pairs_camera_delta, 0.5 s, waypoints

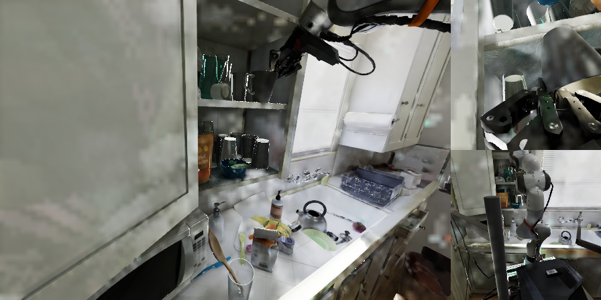R 171 -261 579, -40 49 77, -91 -9 -41, 11. Camera 827, 4 -96 -27

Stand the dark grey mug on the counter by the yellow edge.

position x=+14 y=-7 z=-39 rotation rx=+0.3 ry=+0.6 rz=+0.2 grip=-11
